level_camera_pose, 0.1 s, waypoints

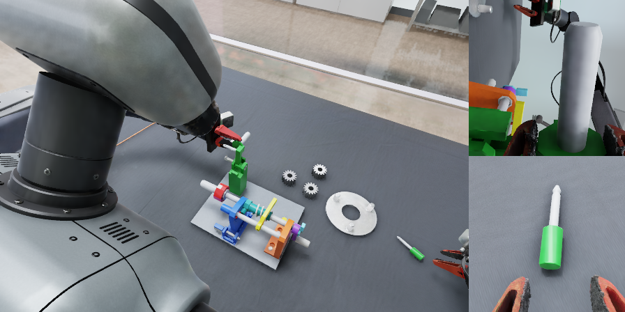R 487 640 237, -42 71 57, 82 2 57, 28. L 5 532 504, 86 0 -52, 5 -100 8, 31. Camera 696, 0 76 66, 100 0 0
R622660309458571557582502557028 L501633376586500448505400508031

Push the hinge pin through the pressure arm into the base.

R620663311458571557582502557030 L501633376586500449505400508000
